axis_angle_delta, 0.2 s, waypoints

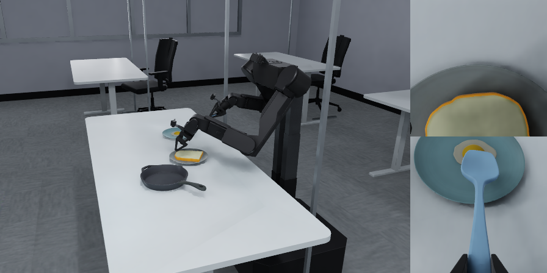R 201 -370 127, 69 -32 -65, -33 -94 11, 16. L 484 -91 70, 45 -27 -85, -52 -86 0, 99. Camera 971 1696 796, -31 -89 -34, -94 33 0

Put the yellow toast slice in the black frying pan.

right position: 0.0 0.0 0.0; rotation: -0.38 0.82 -0.43 0.3; gripper: 0.0
left position: 0.4 0.1 -1.1; rotation: -0.18 0.86 0.47 0.6; gripper: 10.0
